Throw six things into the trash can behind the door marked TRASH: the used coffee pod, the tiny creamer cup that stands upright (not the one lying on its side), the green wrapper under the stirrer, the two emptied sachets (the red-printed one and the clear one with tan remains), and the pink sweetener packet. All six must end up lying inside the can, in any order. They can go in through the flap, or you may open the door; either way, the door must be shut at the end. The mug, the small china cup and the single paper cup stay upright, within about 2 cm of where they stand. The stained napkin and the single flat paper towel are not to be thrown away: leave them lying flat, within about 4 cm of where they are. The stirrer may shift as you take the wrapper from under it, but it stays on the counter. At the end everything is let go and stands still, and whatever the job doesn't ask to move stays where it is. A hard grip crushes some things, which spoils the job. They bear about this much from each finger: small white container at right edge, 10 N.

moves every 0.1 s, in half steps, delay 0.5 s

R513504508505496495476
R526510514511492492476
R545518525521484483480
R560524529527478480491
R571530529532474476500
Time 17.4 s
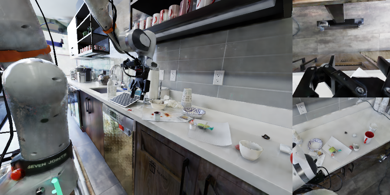C513 R491539401483596480441506580087e430427330

R575530525534472475500
R577534526534472475500
R575536527534470475500
R570538531532472476500
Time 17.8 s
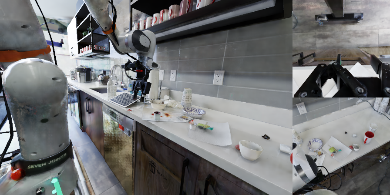C513 R496541406489599488437503578063e431427330

R560538533530474478500
R550534534525478481500
R540530532520482485500
R532524529516484488500
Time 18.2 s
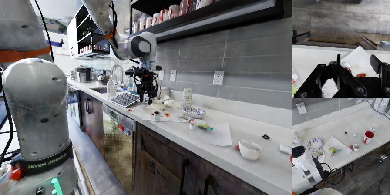C513 R507545410503600504428499569064e432427330

R527518524514486490500
R521514521511488492500
R518512517511490494500
R516510515509492493500
